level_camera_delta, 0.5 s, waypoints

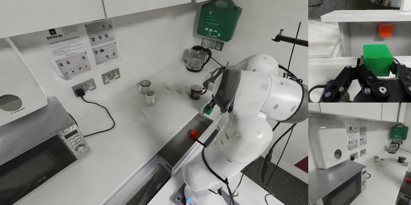R 380 704 712, -17 98 14, -70 -2 -71, 51. Camera 770, 0 67 74, 100 1 0

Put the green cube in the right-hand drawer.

R501575502500500497460
